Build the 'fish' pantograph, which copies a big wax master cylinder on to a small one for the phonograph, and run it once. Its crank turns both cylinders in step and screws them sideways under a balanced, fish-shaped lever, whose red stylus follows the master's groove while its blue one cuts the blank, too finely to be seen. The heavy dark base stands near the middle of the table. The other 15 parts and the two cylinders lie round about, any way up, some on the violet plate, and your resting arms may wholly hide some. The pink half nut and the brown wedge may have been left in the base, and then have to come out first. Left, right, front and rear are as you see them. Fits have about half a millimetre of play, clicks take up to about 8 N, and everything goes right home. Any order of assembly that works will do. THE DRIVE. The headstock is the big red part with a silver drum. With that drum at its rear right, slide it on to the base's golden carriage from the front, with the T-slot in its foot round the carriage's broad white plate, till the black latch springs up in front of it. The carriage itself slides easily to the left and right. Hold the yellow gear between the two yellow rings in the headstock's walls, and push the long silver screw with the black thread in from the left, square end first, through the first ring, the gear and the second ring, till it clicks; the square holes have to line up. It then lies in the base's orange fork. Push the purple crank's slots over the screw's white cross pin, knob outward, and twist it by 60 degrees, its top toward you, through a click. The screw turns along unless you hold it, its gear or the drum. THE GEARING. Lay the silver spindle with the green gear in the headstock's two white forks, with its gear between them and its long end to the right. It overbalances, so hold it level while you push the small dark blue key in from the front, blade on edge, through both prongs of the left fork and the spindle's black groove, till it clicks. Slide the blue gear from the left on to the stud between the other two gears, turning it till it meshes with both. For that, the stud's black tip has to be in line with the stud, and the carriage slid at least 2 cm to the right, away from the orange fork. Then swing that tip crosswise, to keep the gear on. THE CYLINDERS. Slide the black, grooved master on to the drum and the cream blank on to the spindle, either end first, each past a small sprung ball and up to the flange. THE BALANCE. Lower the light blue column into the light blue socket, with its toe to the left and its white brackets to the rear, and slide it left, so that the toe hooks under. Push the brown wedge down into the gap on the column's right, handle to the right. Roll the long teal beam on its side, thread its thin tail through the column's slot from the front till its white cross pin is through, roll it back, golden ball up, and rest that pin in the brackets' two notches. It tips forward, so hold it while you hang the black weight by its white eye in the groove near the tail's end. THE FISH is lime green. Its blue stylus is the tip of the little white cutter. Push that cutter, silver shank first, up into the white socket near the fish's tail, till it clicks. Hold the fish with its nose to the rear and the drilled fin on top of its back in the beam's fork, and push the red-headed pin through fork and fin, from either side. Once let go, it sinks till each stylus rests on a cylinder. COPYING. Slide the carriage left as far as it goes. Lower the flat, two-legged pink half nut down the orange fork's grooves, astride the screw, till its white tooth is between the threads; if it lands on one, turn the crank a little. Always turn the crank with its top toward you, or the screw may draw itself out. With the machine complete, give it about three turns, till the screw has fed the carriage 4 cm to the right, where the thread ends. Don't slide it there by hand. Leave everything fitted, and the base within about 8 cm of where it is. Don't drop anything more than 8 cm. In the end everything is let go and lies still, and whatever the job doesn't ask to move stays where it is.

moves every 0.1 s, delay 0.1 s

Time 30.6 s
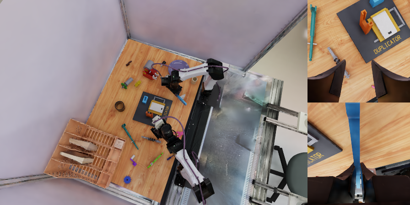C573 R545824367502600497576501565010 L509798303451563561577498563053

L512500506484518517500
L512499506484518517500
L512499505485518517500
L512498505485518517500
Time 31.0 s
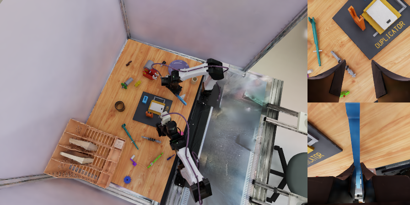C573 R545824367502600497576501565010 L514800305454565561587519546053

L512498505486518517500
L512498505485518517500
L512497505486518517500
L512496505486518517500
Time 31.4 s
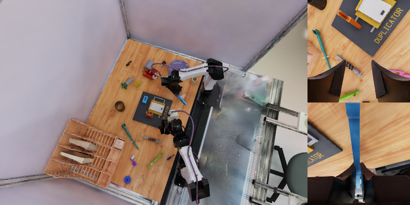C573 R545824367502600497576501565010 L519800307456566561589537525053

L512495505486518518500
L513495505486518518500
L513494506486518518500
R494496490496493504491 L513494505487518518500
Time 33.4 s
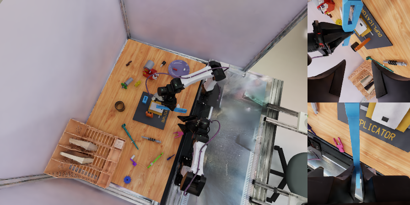C573 R534807333483586452503549587010 L546796314460565565506572431053

R494470460484477516491 L509492501494509513500
R494473467486481514491 L507494500495506511500
R494474471487483513491 L504495500497503507500
R494476474488485512491 L501496500498501505500
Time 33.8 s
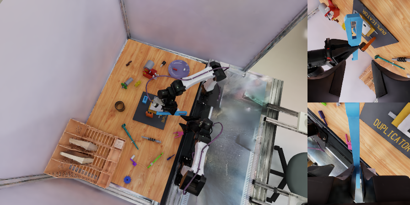C573 R534802324484579441482556581010 L549794314460564566491569428053

R495478476489486511491 L500496499499500503500
R495479478489488510491 L500496499
R494482482491490508491 L500496499
R494483483491491508491 L500497499
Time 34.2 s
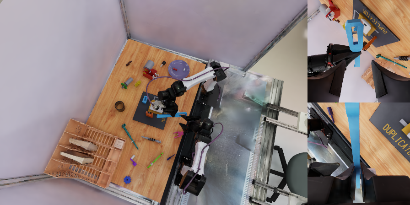C573 R534799320486575436471559576010 L549794314459564565489568427053

R494482483491491508491
R495483482491491508491
R496482481491490508491
R495483483491492507491
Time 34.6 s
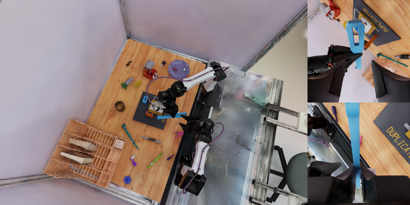C573 R534797318486573433466560573010 L549793314458563565488567427053

R494484485492493506491
R494486488493494505491
R494487489493495505491
R494488489493495504491
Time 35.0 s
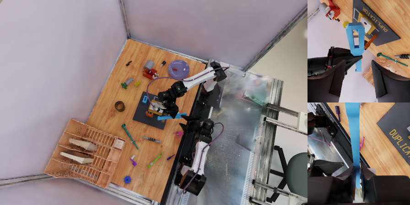C573 R534796317487572432463560571010 L549793314458563565488567427053

R495490490494496504491
R495491491495496504491
R496493493496497503491
R498496496498498502491
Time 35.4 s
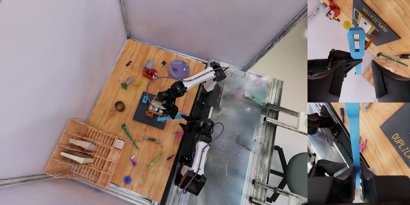C573 R533794315487569429459562567010 L549793314458563565488567427053

R499499498
hold
hold
hold
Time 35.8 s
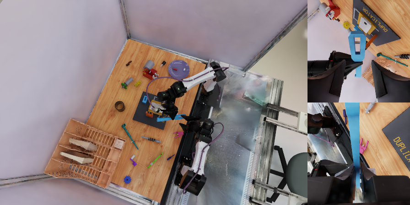C573 R533793314487567427457563565010 L549793314458563565488567427053

hold
L494503504
L489505507
L487506509501500499500
L487509509
L491512508
L492514507498503500500
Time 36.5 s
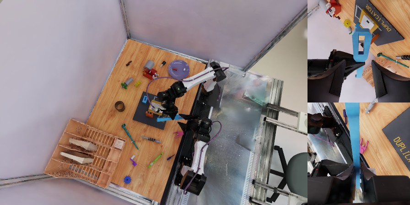C573 R533793314487567427457563565010 L546792316457562566490569429053

L492516505498503500500
L492518504497503500500
L492518503497503500500
L493517503497503500500
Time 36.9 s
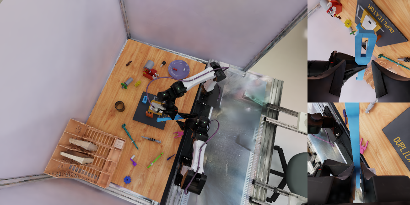C573 R533793314487567427457563565010 L544793319458561567490570430053

L495516501497503501500
L496515500497502501500
R502499499 L497514499497502501500
R502499499 L497514499497502500500
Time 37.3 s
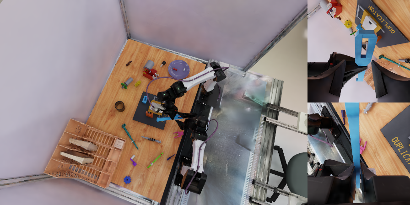C573 R532794315486568428457561566010 L543794319458561567490570429053

R502499499 L497514499497502500500
R502499499 L497514499497502500500
R503499498 L497513499497501500500
R503497498 L497511498497501500500
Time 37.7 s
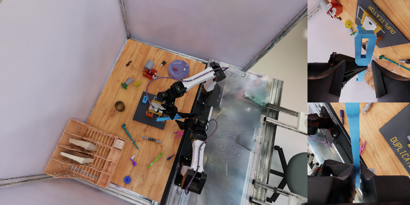C573 R532794315486569429457560567010 L543794320458561567489570430053

R504496497497499498491 L498509497497500500500
R505495497497499498491 L499508497497500500500
R505495496496499498491 L499508496497500500500
R505494496496499498491 L499507497497500500500
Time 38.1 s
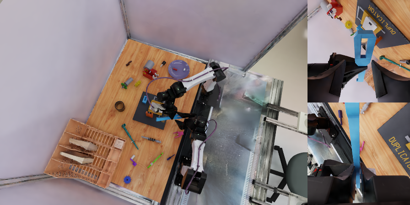C573 R532795315485570430457559568010 L542795320458561568488570430053

R505494497496499498491 L499507497497500500500
R505495496496499498491 L500506497497500499500
R505495496497499498491 L500506497497500499500
R505495496497499498491 L500506497497500499500
R505495497497499498491 L500506497497500499500
R505495497497499498491 L500506497497500499500
R505495497497499498491 L500506497497500499500
R505495497497499498491 L500506497497500499500
R505495497497499499491 L500506497497500499500
R505495496497499499491 L500506497497500499460
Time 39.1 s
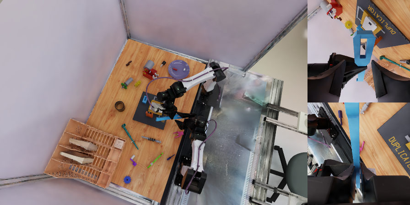C573 R531795316485570430458560568010 L542795320458561568488570430053

R505495496497499499491 L500506497497500499460
R504495496497498499491 L500503499499499499460
R505495495497498499491 L500501499500499498481
R505494495498498499491 L500504497498499499491
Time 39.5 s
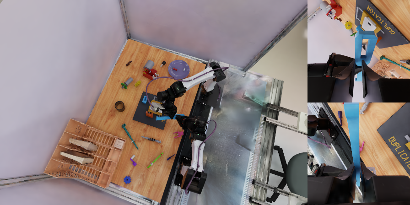C573 R531795316485569430459560568010 L542796320458561567487569429005

R505495495498498500491 L500503498
R505495495498498500491 L500503498
R505495495 L500503498
R505495495498498500491 L500503498
R505495495498498500491 L500503498
R505495495498498500491 L500503498
R505495495498498500491 L500503498
R505495495498498500491 L500503498
R505495495498498500491 L500503498
R505495495498498500491 L500503498
R505495495498498500491 L500503498
R505495495498498499491 L500503498
R505495495498498500491 L500503498
R505495495498498500491 L500503498
R505495495498498500491 L500503498
R505495495498498500491 L500503498
R505495495498498500491 L500503498499499499540
R505495495498498500491 L500503498499499499540
R505495495 L500504498498499499540
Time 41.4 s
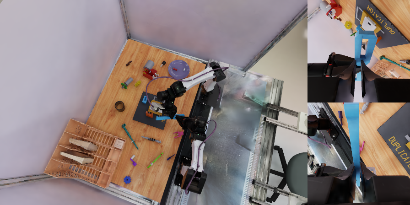C573 R531795316485569429459561568010 L542795320458560568487570430022

R505495496 L500506496496499499515
R504495496 L500507496496499499512
R504495496 L500507495496499499506
R504494496 L500507495496499499500
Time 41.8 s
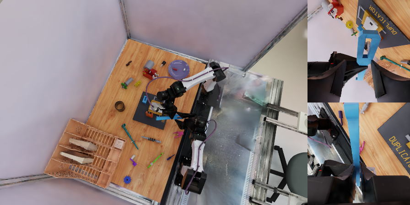C573 R531795316485569429459561568010 L542795320458560569487571431051

R504494496 L500507495496499499500
R504495496 L500507495496499499500
R504495496 L506504491496499499500
R504495496 L510501488496499499500
R504495496 L513499485496499499500
R502495498 L513496485496499498500
R499495500 L511494487498498498500
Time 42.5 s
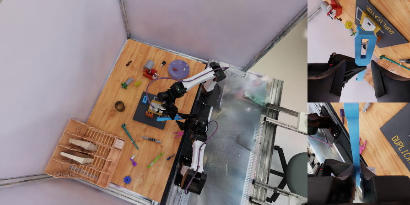C573 R534794314488568427459563566010 L544796318458562567486569428051

R492503505502501503491 L511488490
R478518515509505505491 L513483493503499499500
R476522516511506505491 L511482492502498499500
R475522516512507506491 L511482491
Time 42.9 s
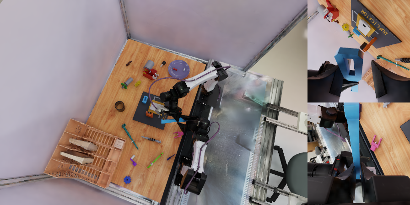C573 R539788310495560420457571556010 L546797316459564565487566426053

R476521516512507506491 L509481492503498500500
R480517515511507506491 L507480494504498500500
R484514512510506506491 L504479496504498500500
R489510509508505505491 L503479497505498500500
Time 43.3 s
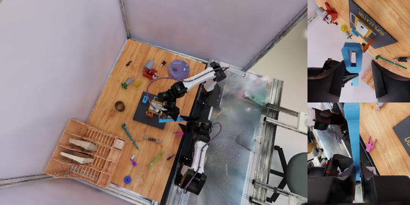C573 R536791312493563423457568559010 L548798314460566564488565425053

R491508507507504503491 L502479497505498501500
R494506505505503502491 L503478498505498501500
R496504503503502501491 L503478498505498500500
R500503501 L502477501506498500500
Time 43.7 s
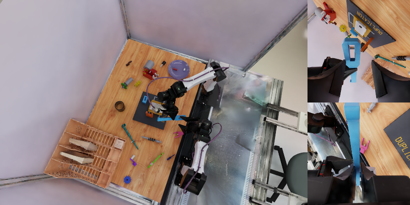C573 R533793314487567427457563565010 L548798313459567563487564424053

R502501498 L500480503507498500500
R503501498 L499489502505499500500
R503501498 L500497501
R503500498
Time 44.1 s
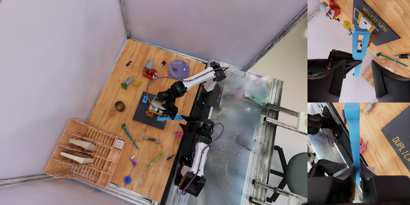C573 R533793314486568428457562566010 L549792313458563565489568427053

R503500498 L501501502
R503500498 L501501502
R503500498 L501501502
R503500498 L501501502
R503500498 L501502501
R502500499 L501502501
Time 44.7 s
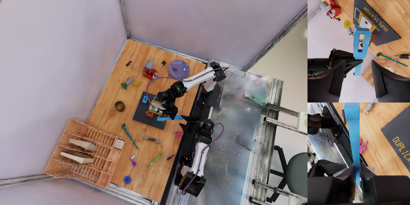C573 R533793314487568428457562566010 L549792314458563566489569428053

R502500499 L501503500
L500503499
R502500499 L500503499
L500503499
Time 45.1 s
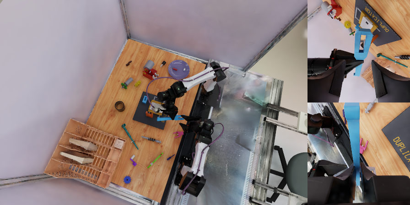C573 R533793314487567427457562565010 L549792314459562567489569429053

L500503499
L500503499
R500501501502498498491 L500504500
R500502503504495496491 L500505500
R500501502503496496491 L500505500
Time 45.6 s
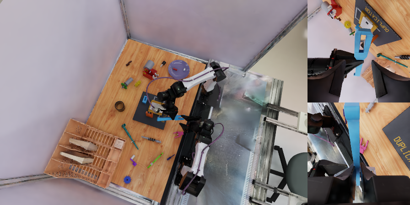C573 R533794314489568427458563565010 L549792314459562567489569429053

R500498502502496498491 L500505500
R503496502 L501504501
R501494502 L501503501
R499494501 L501503501
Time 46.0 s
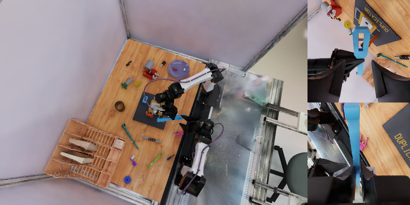C573 R534795314494570429459563566010 L549792314459562567489569429053

R498495500 L501503501
R498496500 L500503500
R499498501
hold
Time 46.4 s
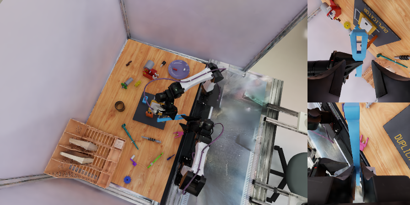C573 R533794314494570429457563565010 L549793314459563566489569428053

hold
hold
hold
L494503504500499500500
L490506507
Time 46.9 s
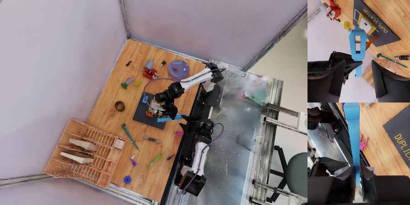C573 R534794314494570429457562565010 L549793314459563566489568428053

L489508508
L489508509
L491506509
L492504509
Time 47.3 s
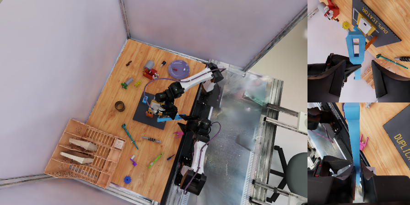C573 R534794315494570429457562565010 L546796316458563565489568427053

L495503506
L495502506
L495503506
L493504506
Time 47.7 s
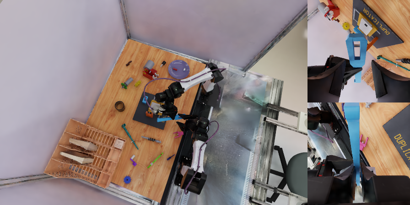C573 R533794315494570429457562565010 L544797318459563566489568428053

L493505505
L496503504
L497501503
L499500502
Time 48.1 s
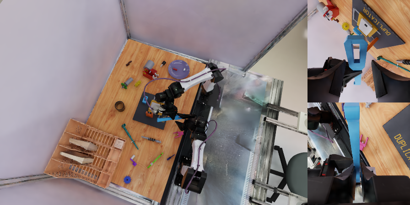C573 R533794315494570429457562565010 L543798319459563566489568428053

L498500501
hold
L498500501
hold
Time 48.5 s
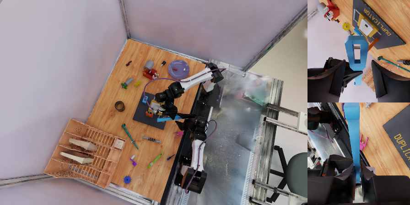C573 R533794315494570429457562565010 L543798319459563566489568428053

hold
L500500500499499500460
L500500500500499500460
L500499500500499500460
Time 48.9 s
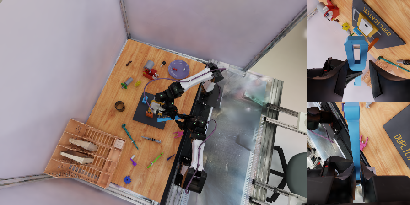C573 R533794315494570429457562565010 L542798319459563566489568428038

L500500500500499500468
L500500500500499500468
L500500500500499500468
hold
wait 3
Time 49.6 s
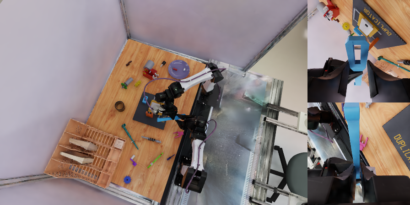C573 R533794315494570429456562565010 L542798319458563566488568428034

R500499499500501500514
R500499499500501500511
R500499499500501500510
L500496500
L500493502
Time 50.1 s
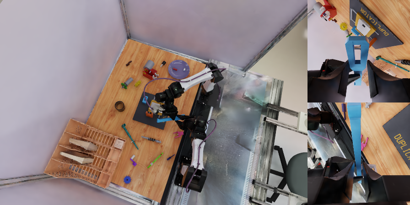C573 R533794315494570429458563565021 L542800319458564564490567426034

L500493502
R499496503 L500493502
R498491507 L501493502
R495480515 L501493502
R493473523 L500493502
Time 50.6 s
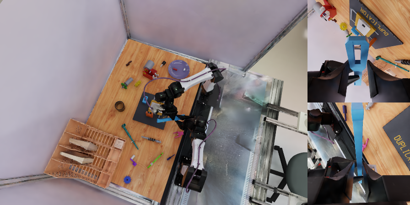C573 R532792315492569428457562565021 L542799319458564564490567426034

R497480521 L500495502
R503495514502498496500 L500496502
R510510507503497493500 L501497502
R510513504503497493500 L501498502
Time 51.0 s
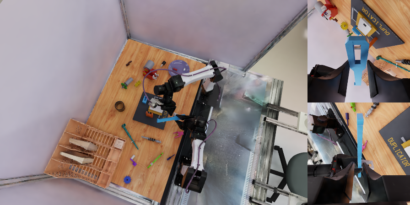C573 R528782319488568427455561565021 L542798319458564565490567427034

R507512503502497495500 L500499502
R506511502502498495500
R504510502501498496500
R503507501501499497500
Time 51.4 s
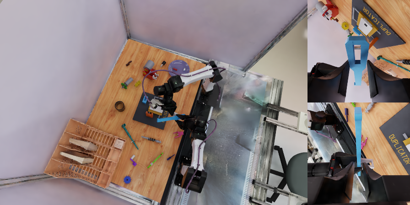C573 R530784320491569428456562565021 L542798319458563565489568427034

R502504501
R501502501
hold
hold
